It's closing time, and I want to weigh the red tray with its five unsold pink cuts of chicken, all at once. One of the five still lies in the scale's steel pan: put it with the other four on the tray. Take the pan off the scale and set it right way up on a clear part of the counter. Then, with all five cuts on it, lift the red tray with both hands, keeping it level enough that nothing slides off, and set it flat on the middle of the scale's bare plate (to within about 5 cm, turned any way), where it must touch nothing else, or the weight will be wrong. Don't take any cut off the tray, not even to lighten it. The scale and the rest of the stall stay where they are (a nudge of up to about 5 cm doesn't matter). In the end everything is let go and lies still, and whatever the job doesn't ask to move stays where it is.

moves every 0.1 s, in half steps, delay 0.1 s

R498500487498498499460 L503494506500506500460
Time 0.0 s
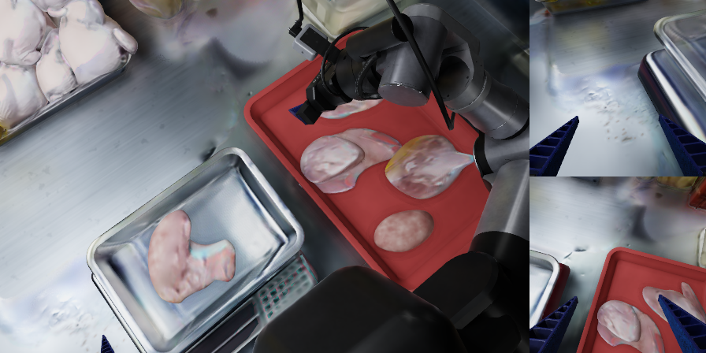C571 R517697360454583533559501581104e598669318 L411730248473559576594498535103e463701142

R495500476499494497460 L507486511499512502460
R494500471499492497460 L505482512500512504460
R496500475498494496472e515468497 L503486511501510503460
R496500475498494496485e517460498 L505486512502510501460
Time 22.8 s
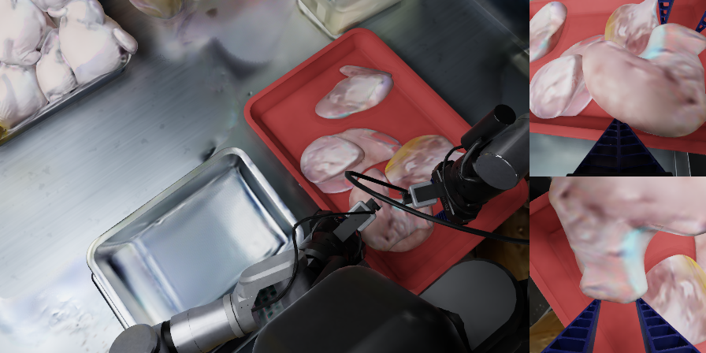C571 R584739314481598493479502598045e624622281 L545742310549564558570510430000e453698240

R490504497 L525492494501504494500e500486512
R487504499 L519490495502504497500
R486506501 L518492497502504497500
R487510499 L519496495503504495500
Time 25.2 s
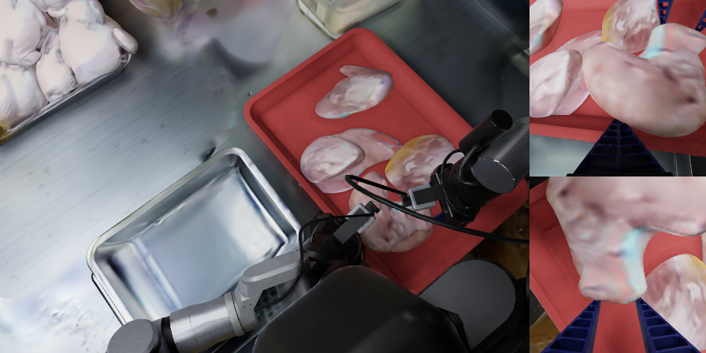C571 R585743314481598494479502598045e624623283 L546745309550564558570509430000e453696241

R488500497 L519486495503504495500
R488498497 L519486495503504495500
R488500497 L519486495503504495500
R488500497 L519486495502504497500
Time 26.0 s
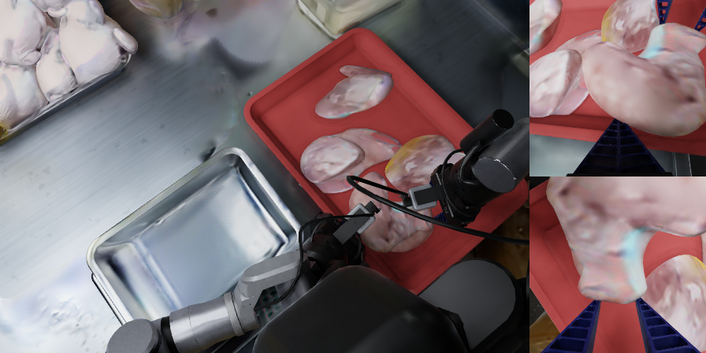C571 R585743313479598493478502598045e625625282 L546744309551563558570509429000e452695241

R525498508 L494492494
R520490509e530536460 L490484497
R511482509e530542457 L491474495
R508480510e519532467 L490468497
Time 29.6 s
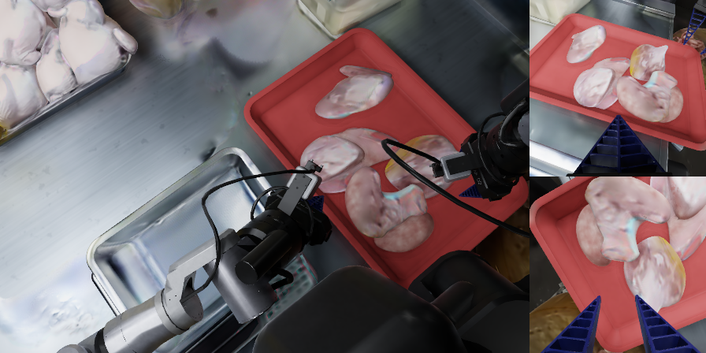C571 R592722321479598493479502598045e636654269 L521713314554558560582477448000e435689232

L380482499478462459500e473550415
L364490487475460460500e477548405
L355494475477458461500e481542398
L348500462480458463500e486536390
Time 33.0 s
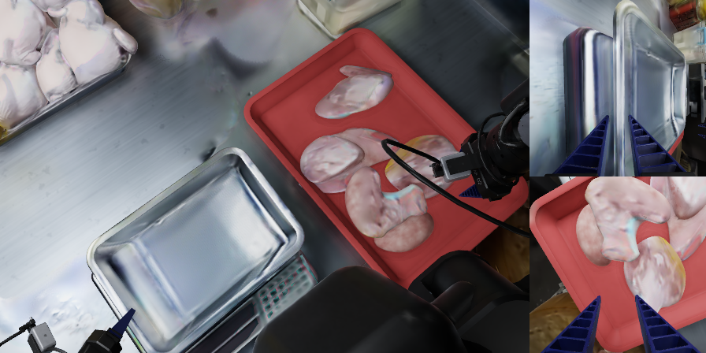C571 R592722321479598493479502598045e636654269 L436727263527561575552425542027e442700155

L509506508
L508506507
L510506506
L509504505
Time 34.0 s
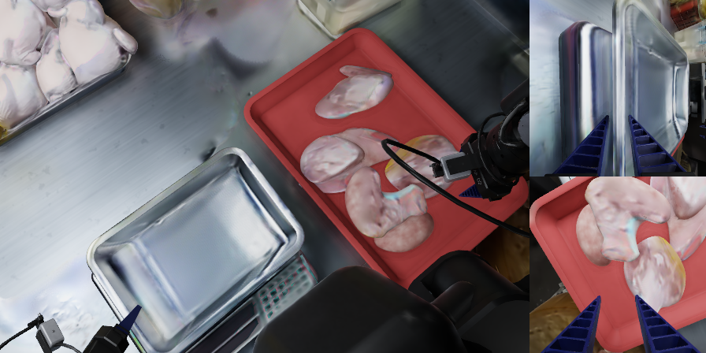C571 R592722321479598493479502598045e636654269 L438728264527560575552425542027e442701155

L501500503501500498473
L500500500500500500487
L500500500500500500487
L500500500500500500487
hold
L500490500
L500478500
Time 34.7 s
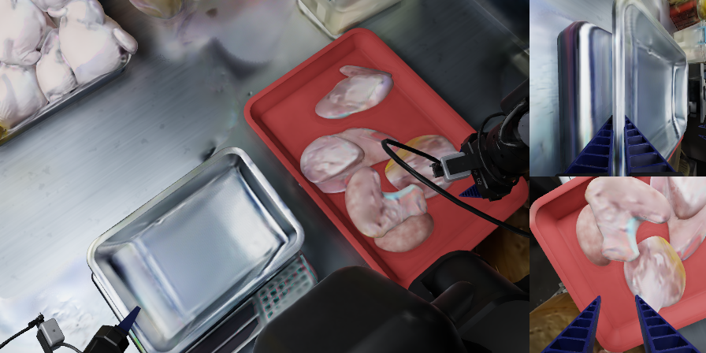C571 R592722321479598493479502598045e636654269 L438728264528560575551425542013e441701156

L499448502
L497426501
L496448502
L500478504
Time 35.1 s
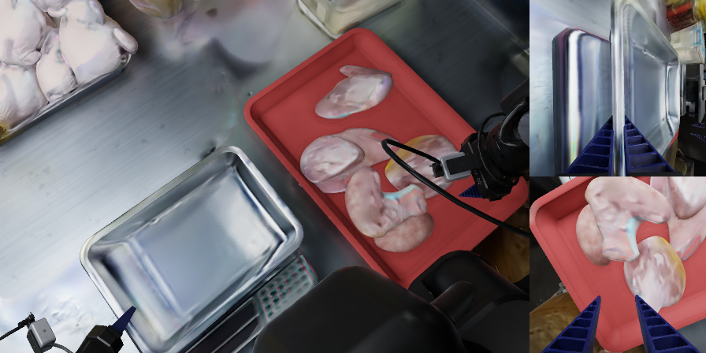C571 R592722321479598493479502598045e636654269 L438718264528560575551425542012e438698156

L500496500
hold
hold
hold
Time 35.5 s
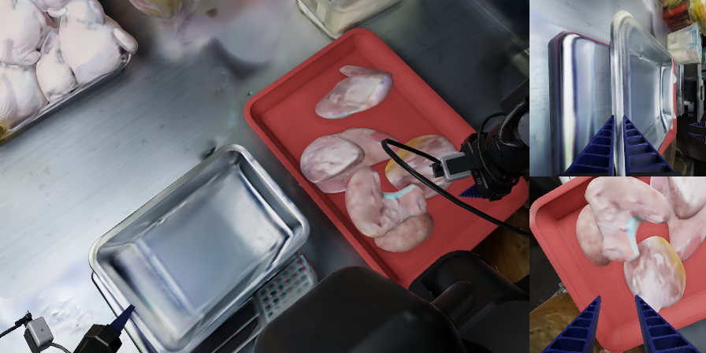C571 R592722321479598493479502598045e636654269 L438717264528560575551425541012e438698156

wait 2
L498512499
L498522499
L497526498
L498522496
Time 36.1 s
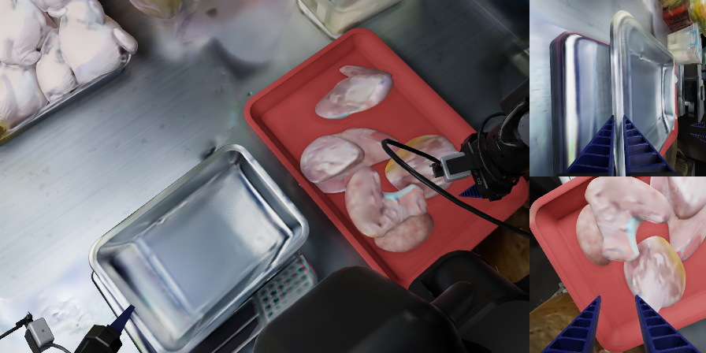C571 R592722321479598493479502598045e636654269 L438720264528560575551425541012e439699156

L499520497
L499514497
L499512497
L498512499
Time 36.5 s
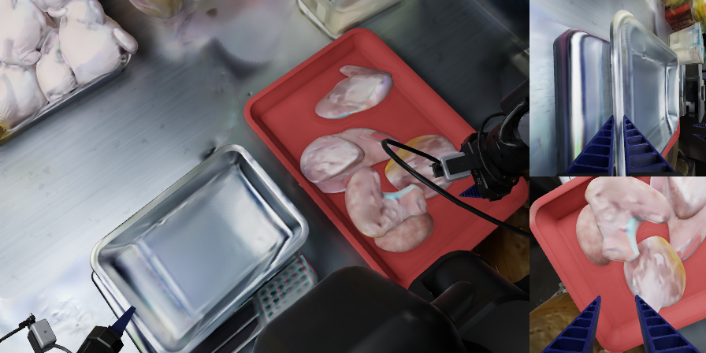C571 R592722321479598493479502598045e636654269 L438722264528560575551425541013e440699155

L498514499
L498514499
L499512497
L501508498
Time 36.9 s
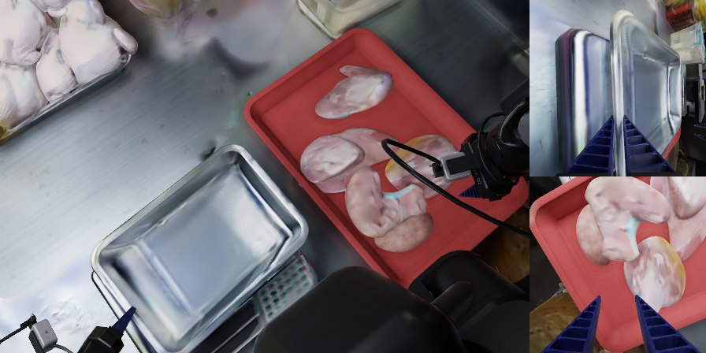C571 R592722321479598493479502598045e636654269 L437724264528560575551424541013e441700155

L501506498
L500504500
L500504500
L500504500
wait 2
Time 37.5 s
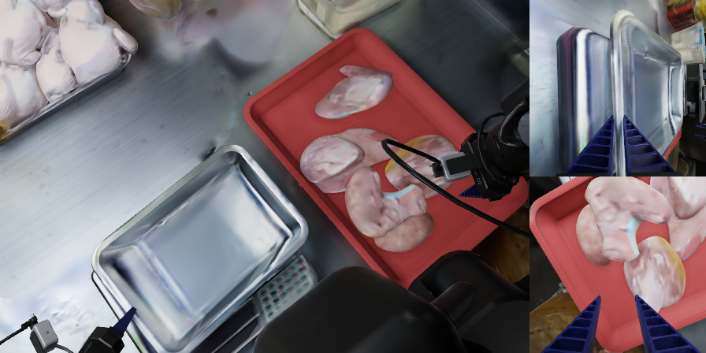C571 R592722321479598493479502598045e636654269 L437725264528560575551425541013e441700155

hold
hold
L500500500500500500521
L500500500500500500521
L500498500500500500515
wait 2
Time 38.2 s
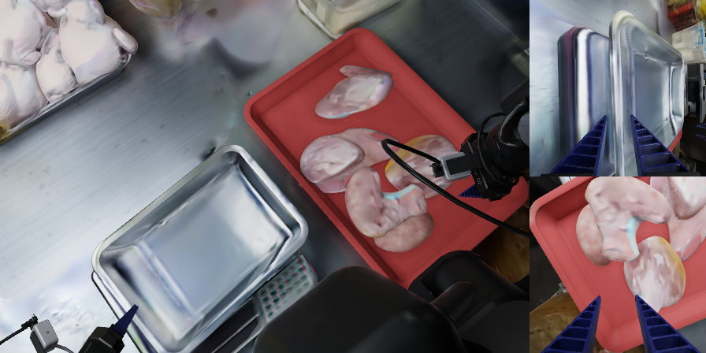C571 R592722321479598493479502598045e636654269 L437725264527560575551425541032e440699155

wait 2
L483476485
L465454473
L454428468
L460410470
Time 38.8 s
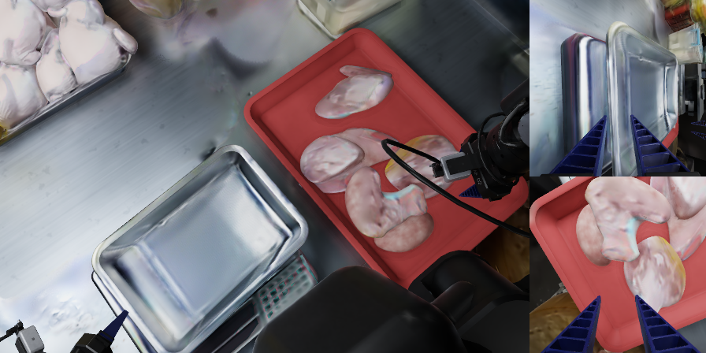C571 R592722321479598493479502598045e636654269 L433716259529560575551424541032e438696154

L474442485
L488484497
hold
hold
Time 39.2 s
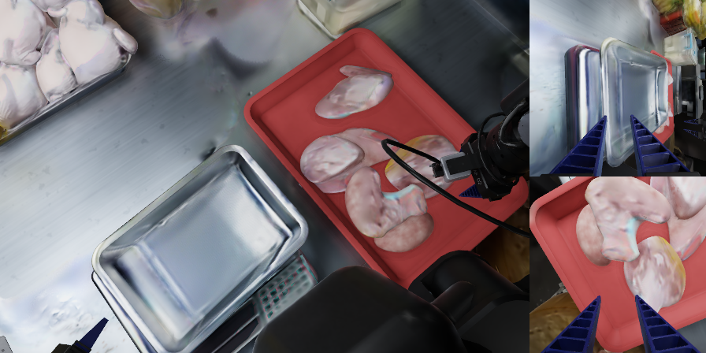C571 R592722321479598493479502598045e636653269 L429708257527560575551425541032e435692153

hold
R502498501502500497500e500498500
R506492506503502495500e499490502
R509484512505502491500e498478508
R511476520506502485500e495468516
R513468529508502482500e493460524
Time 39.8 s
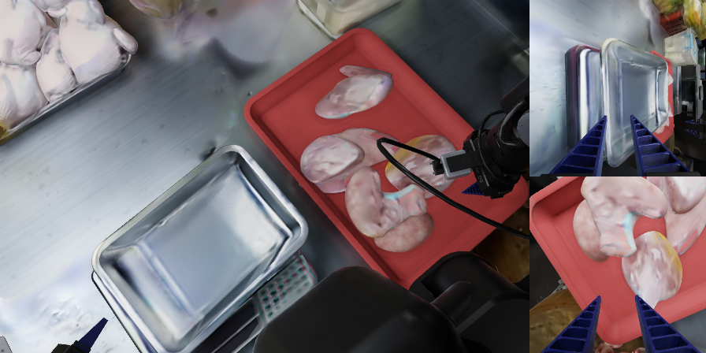C571 R594720323485599497481500598045e635650270 L429708257527560575551425541032e435692154

R512462535509502480500e490454529
R506458538513500478500e484450535
R495454544514500476500e478448541
R483454545516498477500e473446549
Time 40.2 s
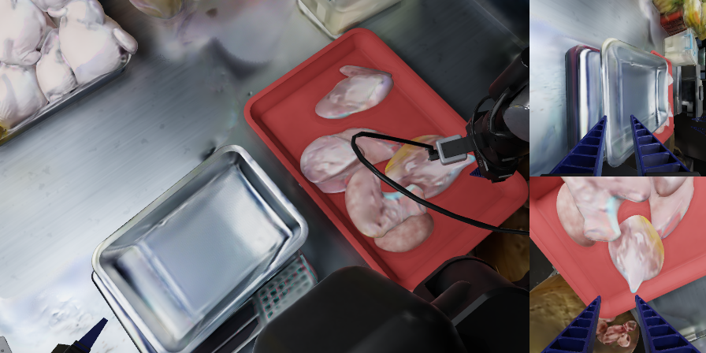C571 R595711331500600505482495598045e632640278 L429708257527560575551425541032e435692154

R468458546517496480500e467448552
R451462543516492481500e460454560
R435470540515490486500e453462568
R415482534515490490500e447472571
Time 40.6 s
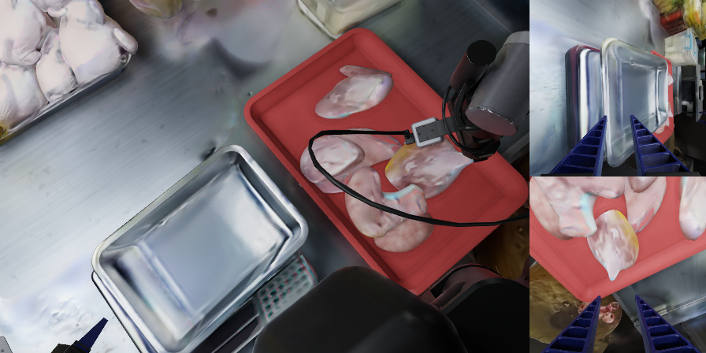C571 R586703340513598517478486596045e624632290 L429708257527560575551425541032e435692154

R398494524512488495500e442484575
R384508508509486501500e439498576
R374518493507488509500e438512575
R365528477503488515500e438528570
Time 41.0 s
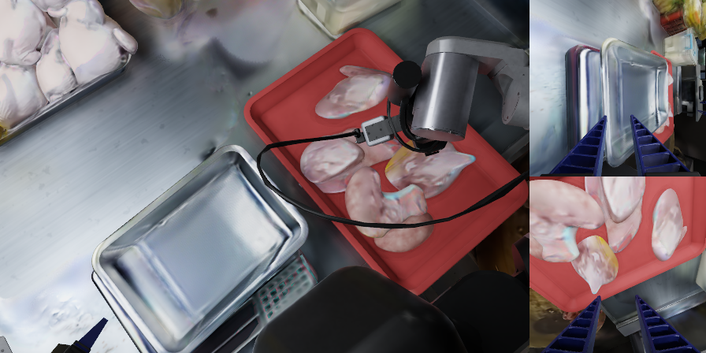C571 R563704343511596525471479593045e612631305 L429708257527560575551425541032e435692154

R360532462497490521500e440546567
R361538444491496527500e445566563
R366534433485500533500e451578552
R372528422480504537500e458586540
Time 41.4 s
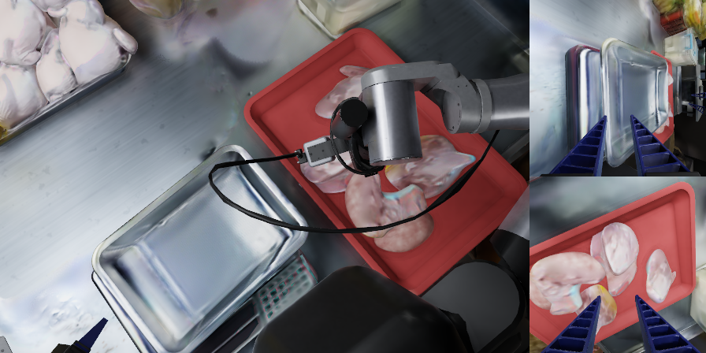C571 R534711333491598520473479594045e601642317 L429708257527560575551425541032e435692154

R380518420476512541500e465596528
R390506419470518543500e470602515
R402494426468526544500e477606503
R414484438466532543500e484608491
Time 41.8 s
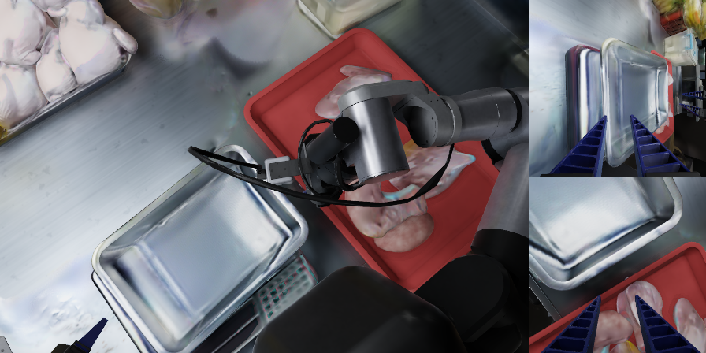C571 R510713316463593503491493599045e595663321 L429708257527560575551425541032e435692154

R429476451461536542500e490606478
R443470467461540540500e497604466
R458466485460544537500e502598457
R474466501459546534500e504590449
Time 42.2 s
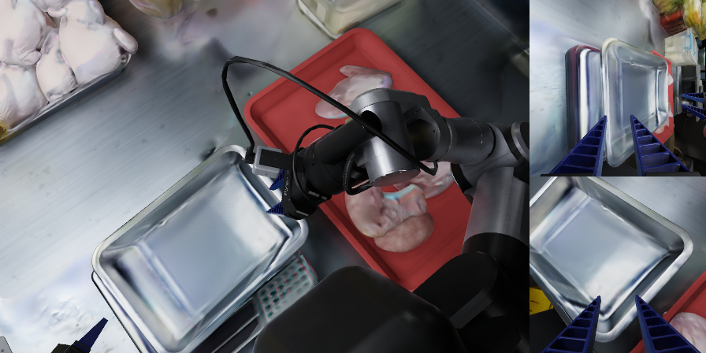C571 R498707309438578493518523596045e593683315 L429708257527560575551425541032e435692154

R488472516459548530500e508582442
R499476525462548526500e510574439
R511482532464548525500e511564437
R520488537466546522500e511556437
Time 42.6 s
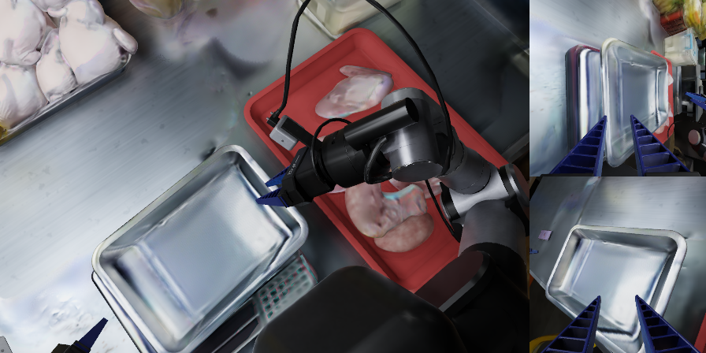C571 R497702313422562498540554574045e594699304 L429708257527560575551425541032e435692154

R524492537469542517500e508544442
R528496535473536514500e507536448
R528500531479532513500e507530453
R526504527483526509500e506522462
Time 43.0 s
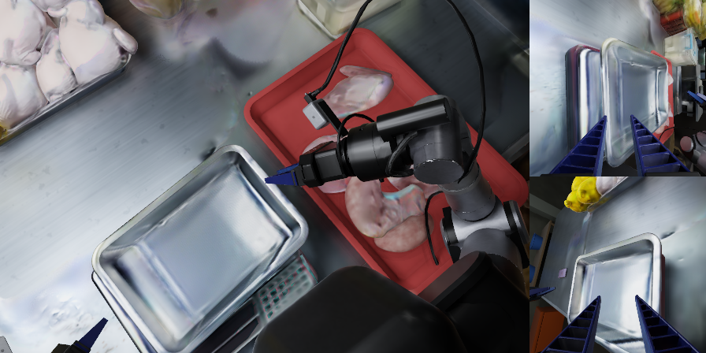C571 R502701321416554508550571549045e596707293 L429708257527560575551425541032e435692154

R519502518488518505500e504514474
R512500512494512503500e502508485
R504500505496506502500e501504491
hold
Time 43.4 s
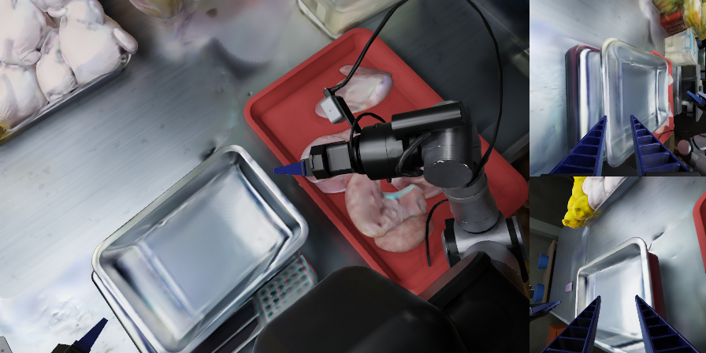C571 R505701323416552512552575540045e596709289 L429708257527560575551425541032e435692154

hold
hold
hold
R499512502500500500486
R499524502500500500486
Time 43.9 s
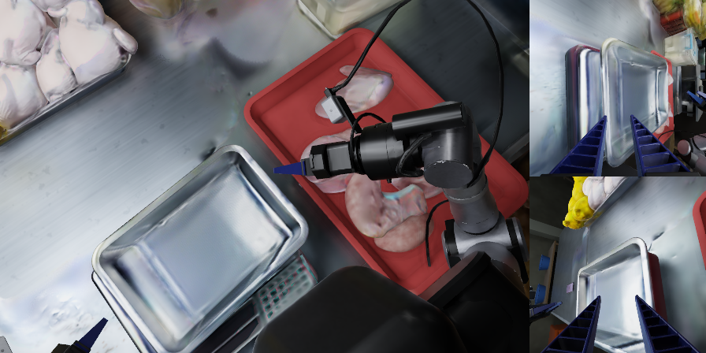C571 R504702323415552513552575540040e596710288 L429708257527560575551425541032e435692154

R499530502500500500492
R497530501
R497524501
R498524499e508502486
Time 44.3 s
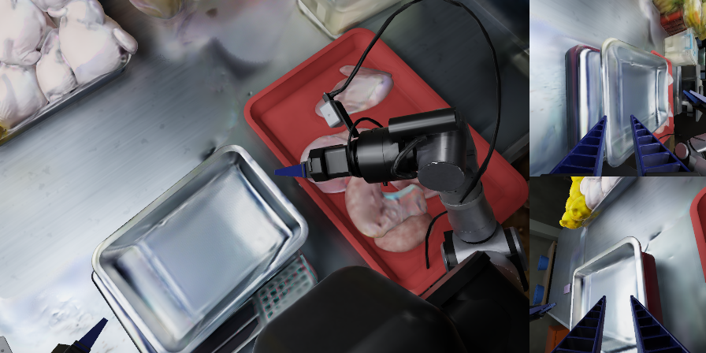C571 R504707324415552513552575540032e596712284 L429708257527560575551425541032e435692154

R497528501e507504483
R497534501
R496532500
R497524498
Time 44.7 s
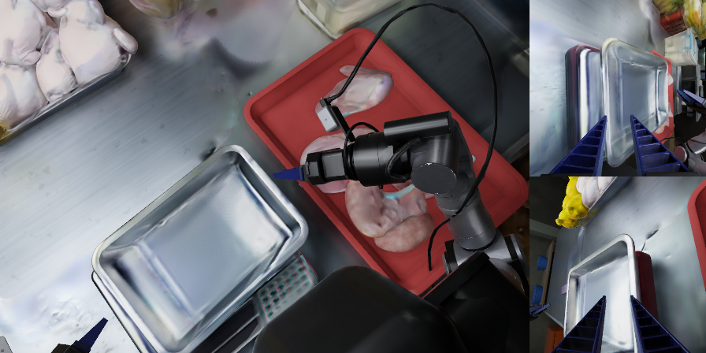C571 R503713324415551513552575540032e597713280 L429708257527560575551425541032e435692154

R497524498
R496526500
R496530500
R496528500
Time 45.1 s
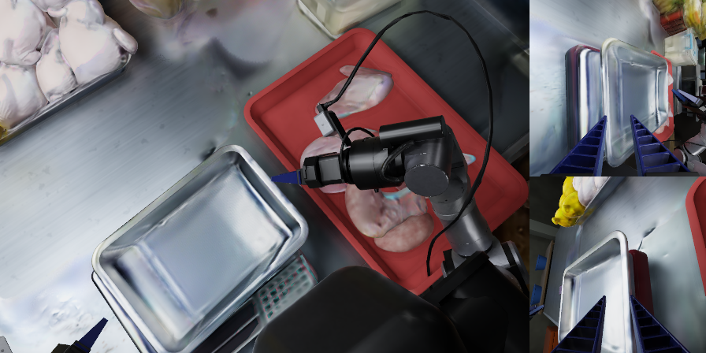C571 R503718324415551513552575540032e596714277 L429708257527560575551425541032e435692154

R498524499
R494520494
R491516492
R489514491
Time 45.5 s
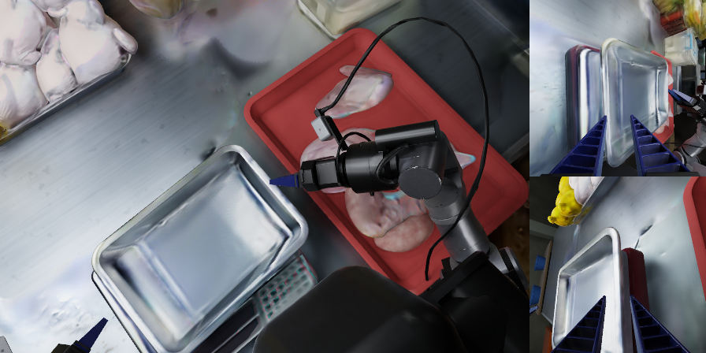C571 R502722324415552513552575540032e596716274 L429708257527560575551425541032e435692154

R491512492
R491510492
R492510493
R492508493
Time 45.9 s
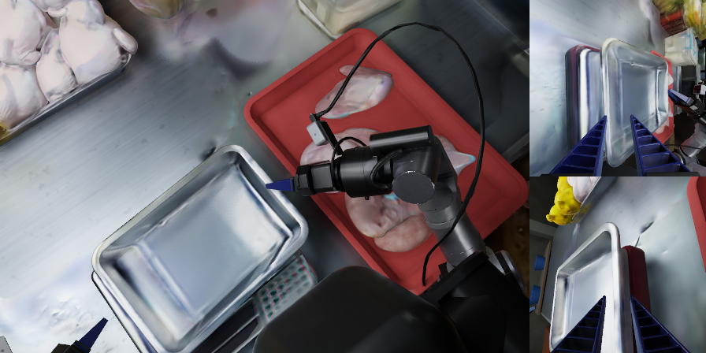C571 R500724323415552513552575540032e595716273 L429708257527560575551425541032e435692154

R494508494
R494508494
R494508494
R494508494
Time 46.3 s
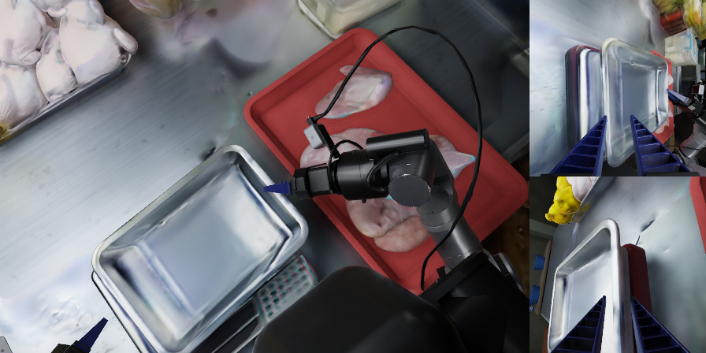C571 R499725322415552513552575540032e594717272 L429708257527560575551425541032e435692154

R494508494
R494508494
R494508494
R494508494
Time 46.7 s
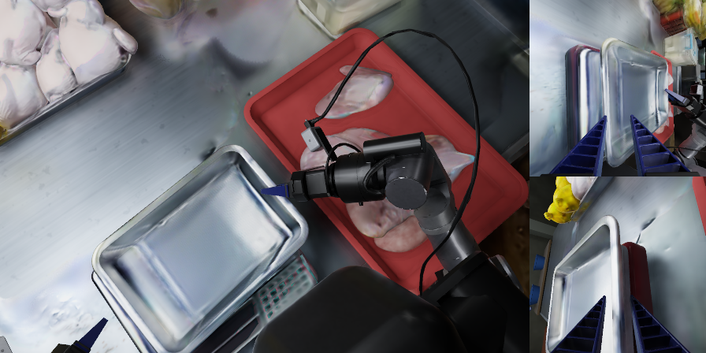C571 R498727321415552513552575540032e594717271 L429708257527560575551425541032e435692154

R494508494
R493508496
R497506498
hold
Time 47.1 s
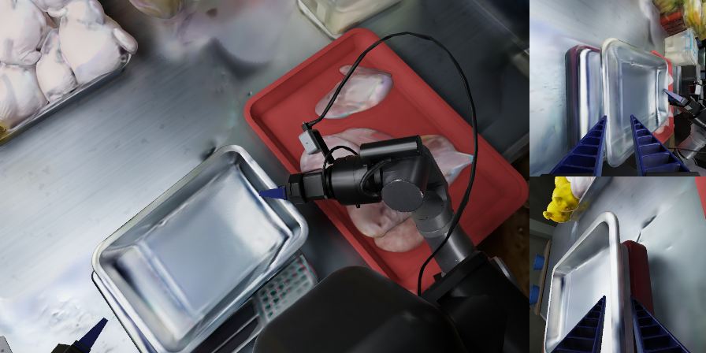C571 R497728320415552513552575540032e593718270 L429708257527560575551425541032e435692154

hold
hold
R499500497498500499468
R499500497498500499468
R500500500500500500482
